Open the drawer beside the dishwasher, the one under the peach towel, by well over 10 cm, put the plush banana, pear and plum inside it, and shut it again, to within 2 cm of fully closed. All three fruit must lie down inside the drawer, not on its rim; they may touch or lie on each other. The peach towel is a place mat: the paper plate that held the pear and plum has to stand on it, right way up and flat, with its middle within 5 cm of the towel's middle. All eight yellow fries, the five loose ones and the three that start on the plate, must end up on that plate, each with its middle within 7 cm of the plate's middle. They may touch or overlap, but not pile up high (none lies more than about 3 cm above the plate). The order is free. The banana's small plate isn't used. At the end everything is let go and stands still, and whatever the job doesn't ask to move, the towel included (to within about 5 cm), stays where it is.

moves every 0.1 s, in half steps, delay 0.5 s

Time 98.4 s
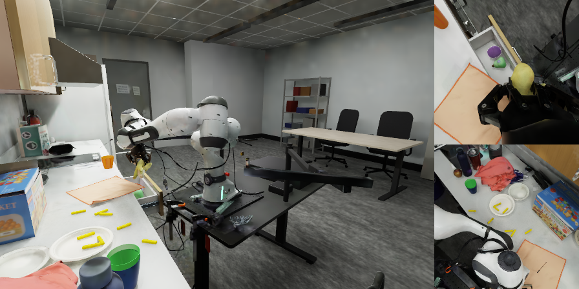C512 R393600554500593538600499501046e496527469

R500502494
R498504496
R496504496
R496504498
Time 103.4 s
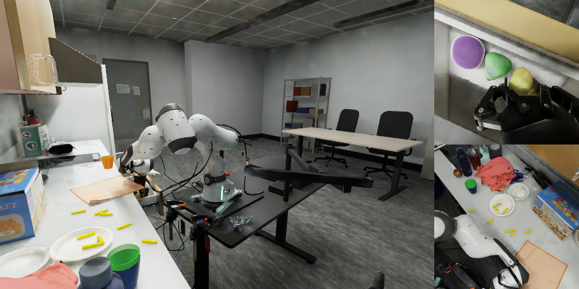C512 R381655562486599508580516442067e458533477

hold
hold
hold
hold
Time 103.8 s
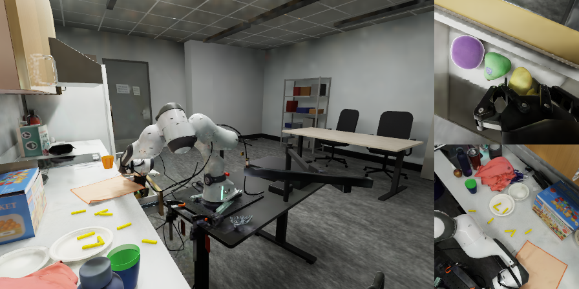C512 R382655561485599508580517442067e458532478

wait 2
R502494502500504500500
R506486506502506502500
R512472510502514504500
R520458514504522508500
R526440510504524506500
R532428504504524504500
R542400489504526500500
R550376477506528496500
R555362459508528496500
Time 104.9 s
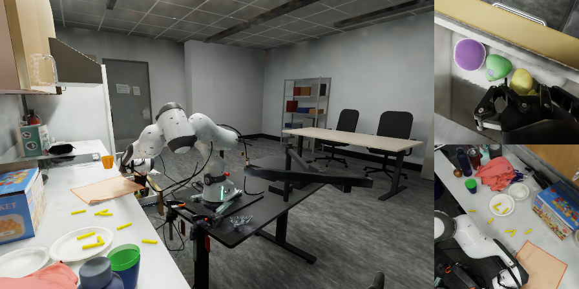C512 R382654563484598510578518440067e458532478

R557358441508528496500
R559368435508526496500
R557374437508524496500
R543412457506518496500
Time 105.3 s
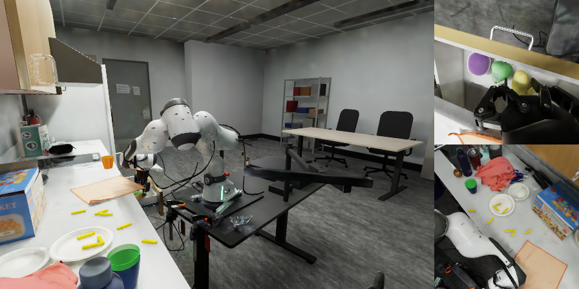C512 R385644566483598515571522433067e465527476

R528444478506514498500
R518470496506510498500
R512480506506508498500
R508480504506508498500
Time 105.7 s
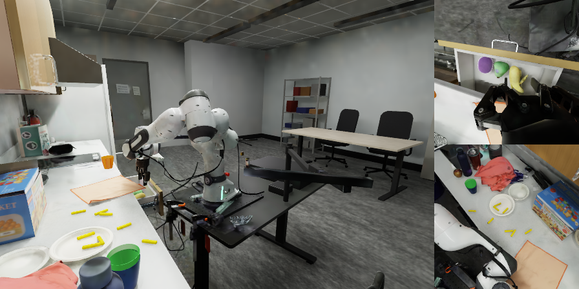C512 R390624559486597520563524426067e483520474

R506480502504506498500
R502482498504504500500
R498486494
R498492492
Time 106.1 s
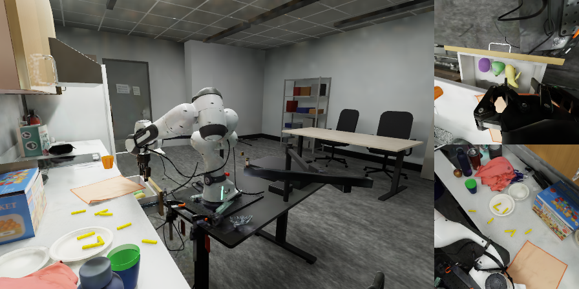C512 R394618555487597521560524424067e494518473

R498498494
hold
hold
hold
